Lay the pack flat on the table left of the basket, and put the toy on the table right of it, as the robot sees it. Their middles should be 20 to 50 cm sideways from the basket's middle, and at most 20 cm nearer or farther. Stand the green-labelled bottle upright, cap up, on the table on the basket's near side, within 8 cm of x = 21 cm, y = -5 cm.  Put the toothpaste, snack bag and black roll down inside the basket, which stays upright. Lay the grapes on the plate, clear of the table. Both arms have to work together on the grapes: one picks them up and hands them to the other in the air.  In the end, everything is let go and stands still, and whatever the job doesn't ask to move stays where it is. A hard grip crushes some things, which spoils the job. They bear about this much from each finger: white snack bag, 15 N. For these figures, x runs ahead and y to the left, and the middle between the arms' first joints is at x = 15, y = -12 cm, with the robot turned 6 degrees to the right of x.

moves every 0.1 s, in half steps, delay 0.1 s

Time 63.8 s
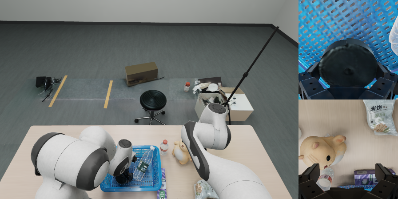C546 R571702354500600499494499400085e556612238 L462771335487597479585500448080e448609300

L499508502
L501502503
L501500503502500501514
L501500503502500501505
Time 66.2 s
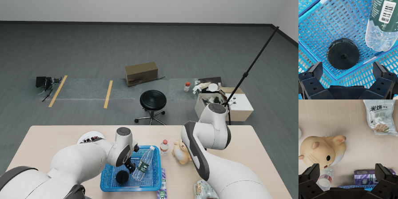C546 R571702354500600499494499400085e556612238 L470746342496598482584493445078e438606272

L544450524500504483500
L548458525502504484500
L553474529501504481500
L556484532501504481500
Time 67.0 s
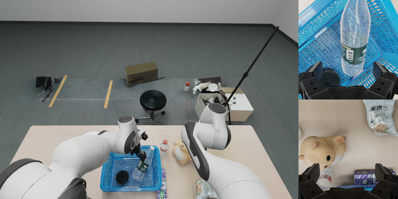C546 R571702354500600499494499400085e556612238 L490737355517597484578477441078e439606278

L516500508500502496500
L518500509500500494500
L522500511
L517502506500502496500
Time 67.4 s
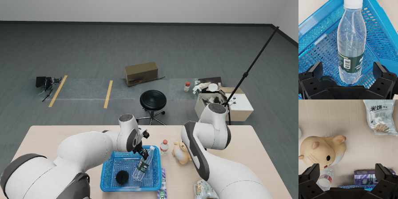C546 R571702354500600499494499400085e556612238 L492737357519597484577475441078e440606280

L514500508
L513500509500500496500
L514500508
L515500506500502496500
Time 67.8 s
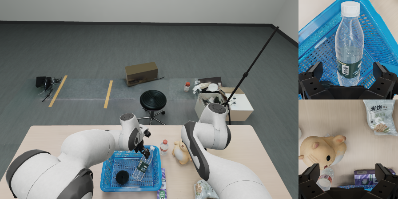C546 R571702354500600499494499400085e556612238 L495737359522596484576473440078e442606283

L510500502
L504500501
hold
hold
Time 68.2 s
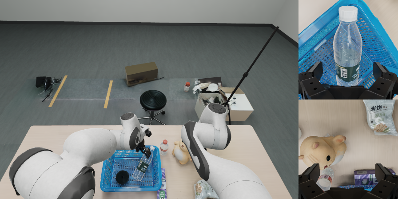C546 R571702354500600499494499400085e556612238 L496738360523596484575472440078e443606285

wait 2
L506516496
L509534493
L513554490
L514558491
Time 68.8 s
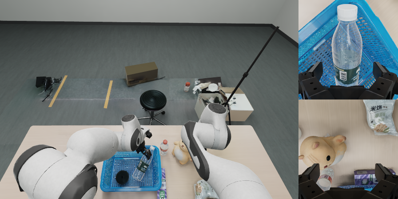C546 R571702354500600499494499400085e556612238 L498744358523596484575472440078e445607288

L514552492
L514546492
L511544494
L514544492
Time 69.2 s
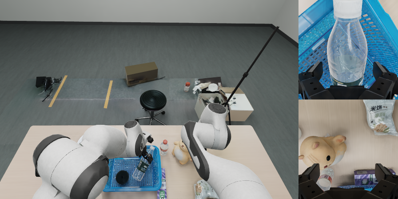C546 R571702354500600499494499400085e556612238 L500754356523596484575472440078e450609296

L508528497
L504508500
L501494503501500498462
L500496500500500500462
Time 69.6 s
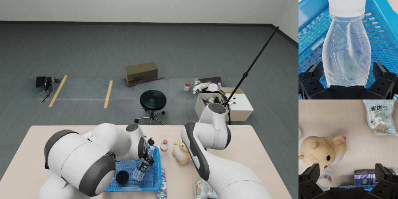C546 R571702354500600499494499400085e556612238 L501757356523596484575472440075e453610299

L499500497500500500466
L499498497500500500474
L499500497500500500481
L499500497500500500483
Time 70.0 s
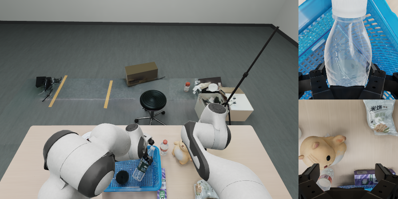C546 R571702354500600499494499400085e556612238 L501757356523596484575472440056e453610299

L499500497500500500484
L499502497500500500485
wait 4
L499484497
L499468497
L499426497
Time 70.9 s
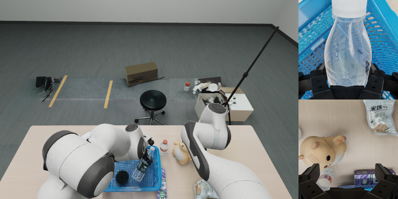C546 R571702354500600499494499400085e556612238 L500756355522596484575472440055e450609294

L501394503
L496378494
L493382491
L496430499
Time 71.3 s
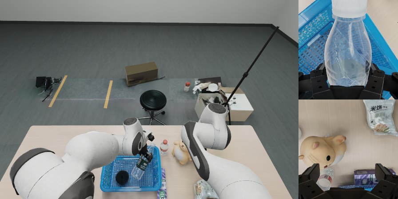C546 R571702354500600499494499400085e556612238 L500734353523596484575472439055e442606281

L500474504
L503504508
L505498510
L506486511
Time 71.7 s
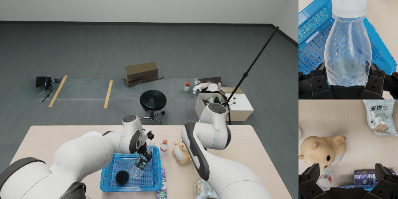C546 R571702354500600499494499400085e556612238 L499733353522596484575473440055e439606276

L505486508
L501492503
hold
hold
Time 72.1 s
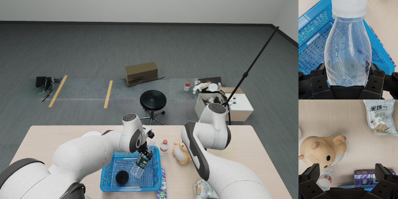C546 R571702354500600499494499400085e556612238 L500731353523596484575472440055e438606275

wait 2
L497488490500508494490
L495478479499518487490
L492468465497524480490
L491466462498528478490
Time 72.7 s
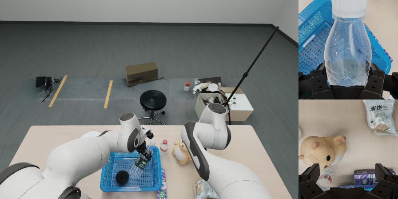C546 R571702354500600499494499400085e556612238 L499727350529594481565466432055e434607271

L492464460500530477490
L491464462500530477490
L492464460498530478490
L491464462498530478490
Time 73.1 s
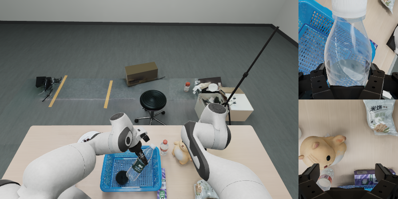C546 R571702354500600499494499400085e556612238 L497720343538589474544458421055e427608264

L491466462498530478490
L492468460498528478490
L491478456498530478490
L493484457499530476490
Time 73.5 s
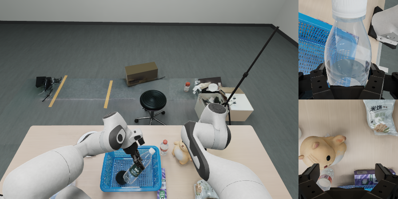C546 R571702354500600499494499400085e556612238 L495713333545581463514452413055e420611259

L494496455498528478490
L492502454498528478490
L493508450498530478490
L493510450499530476490
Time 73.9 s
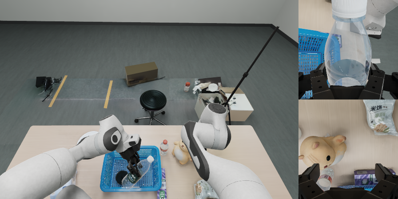C546 R571702354500600499494499400085e556612238 L493713323548573451487451414055e416612258

L495512451498528478490
L495512451498528478490
L494510448498530478490
L493512450500530478490
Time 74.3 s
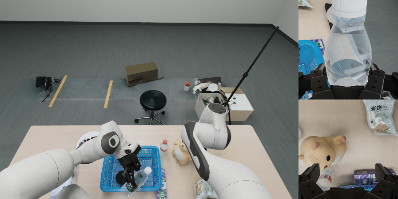C546 R571702354500600499494499400085e556612238 L492716312547565440460455420055e414612260

L491514451498530478490e506496513
L493514452498528478490e509494516
L493512452498528478490
L493512450498530478490
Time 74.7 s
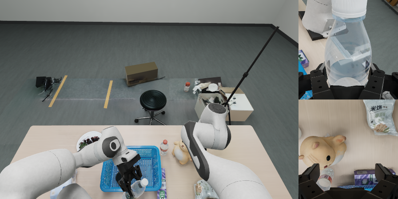C546 R571702354500600499494499400085e556612238 L490719302543557430436464432055e414611263

L493516452497530480490
L492522460497530480490
L495528468498530478490
L496532471498530478490
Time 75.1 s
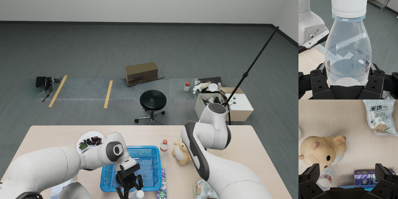C546 R571702354500600499494499400085e556612238 L488723292534550420417476449055e417610271

L499542480497528480490
L502546488497528480490
L503554493497530480490
L503552493499528480490
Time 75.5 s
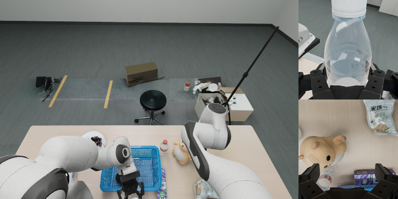C546 R571702354500600499494499400085e556612238 L487732289522545414405489470055e430607284

L503534497498516489490
L501524496498508493490
L501522498499508491490
L500520496498508495490
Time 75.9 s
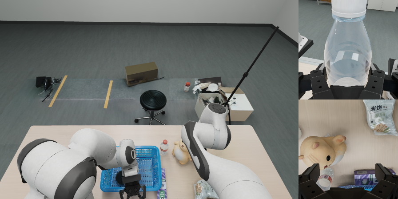C546 R571702354500600499494499400085e556612238 L488738288517543412402497479055e443608293

L501522496
L503516499499502497490
L499518497
L499512497
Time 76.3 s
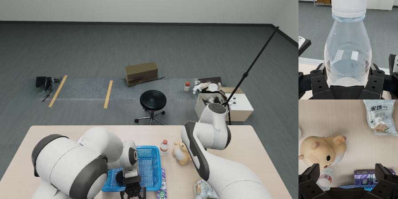C546 R571702354500600499494499400085e556612238 L488742288516543411402499482055e449609295

L501510498
L501510498
L499518497
L499518497
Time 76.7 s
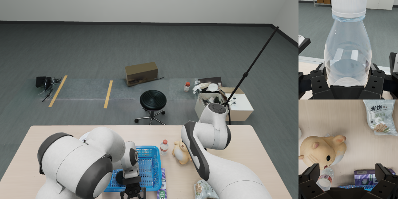C546 R571702354500600499494499400085e556612238 L488744288516543411402499482055e452609297

L501510498
hold
L501500498500502500527
L499500497500502500527
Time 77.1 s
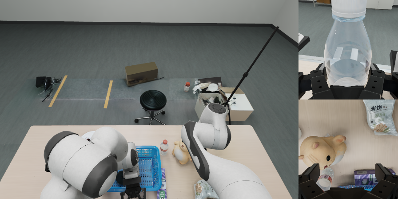C546 R571702354500600499494499400085e556612238 L488745288516543411402499482055e454610298

L499500497500500500526
L497504501500500500519
L497504501500500500511
hold
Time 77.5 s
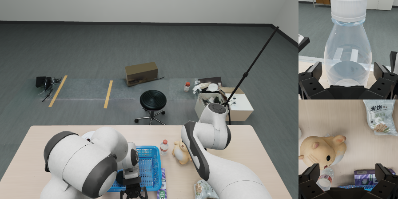C546 R571702354500600499494499400085e556612238 L488745287516542411402499482081e454610298

hold
hold
hold
hold
hold
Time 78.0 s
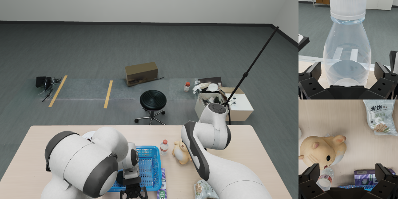C546 R571702354500600499494499400085e556612238 L488745288515542411402499483082e455610298

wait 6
L497492518
L495482536
L494472555504500501500
L496468561506500502500
L516468553518502503490
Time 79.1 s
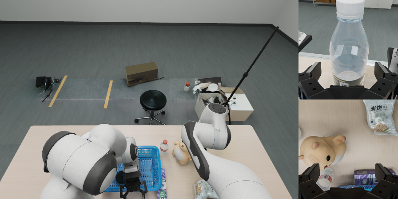C546 R571702354500600499494499400085e556612238 L487741297515545412402499483082e451609297

L531472546527504502490
L546478531535506503493
L549486519537506504500
L550492515539504504500
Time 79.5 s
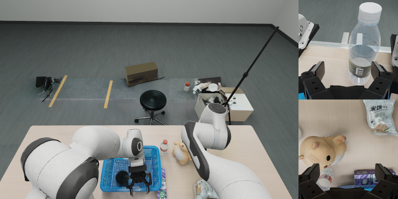C546 R571702354500600499494499400085e556612238 L496737306511564424401501487072e441607290

L550490515539504504500
L549490517539504504500
L549492517537504504500
L546498514537504504500
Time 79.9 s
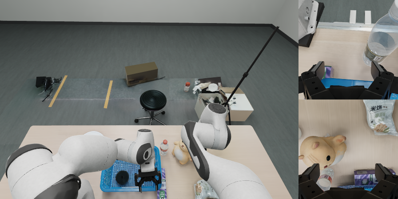C546 R571702354500600499494499400085e556612238 L508735309507583445400502491072e434606283

L545504511538504502500
L542514501540506502500
L538522495539504504500
L533528491535504503500
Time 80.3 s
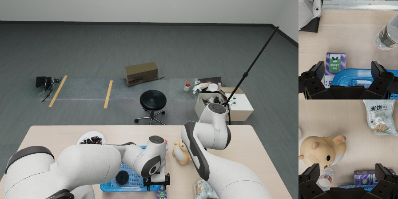C546 R571702354500600499494499400085e556612238 L517737310503595470400502496072e434606280

L526528493530502501500
L519526495525502501500
L509514499515500501500
L509508499510500502500
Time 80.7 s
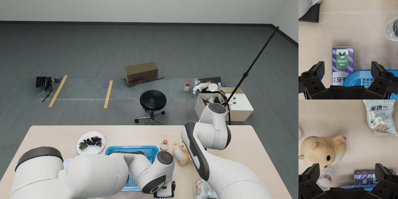C546 R571702354500600499494499400085e556612238 L522742307501599486400501499072e438606278

L510510502511500500500
L513512499513500501500
L510512497513500501500
L506510500511500500500
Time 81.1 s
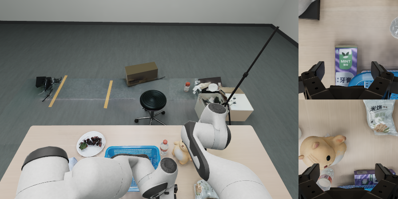C546 R571702354500600499494499400085e556612238 L524744307500600493400500500072e441606278

L507510498511500500500
L507512498511500500500
L506506502508500501500
L501502503
